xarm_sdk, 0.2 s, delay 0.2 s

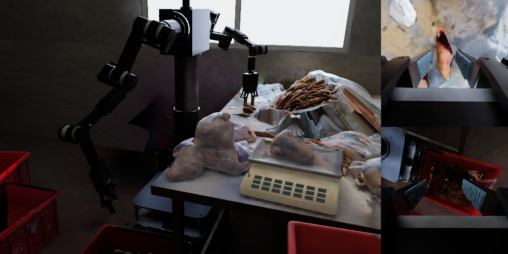R 17 -773 -128, 13 25 -96, 37 -91 -19, 68. L 362 319 32, 0 0 -100, 66 75 0, 47. Base. Camera 708 -1780 641, -32 88 -34, 94 34 0
right.set_servo_cartesian([16.9, -773.4, -128.3, -169.0, -12.2, 19.9])
right.set_gripper_position(687)
left.set_servo_cartesian([361.5, 319.2, 31.7, -179.7, 0.0, 138.7])
left.set_gripper_position(473)
base.move(0.0, 0.0, 0.0)

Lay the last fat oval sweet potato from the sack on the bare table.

right.set_servo_cartesian([17.2, -773.5, -128.3, -169.0, -12.3, 19.9])
right.set_gripper_position(707)
left.set_servo_cartesian([361.2, 319.0, 56.1, -179.7, 0.0, 138.7])
left.set_gripper_position(519)
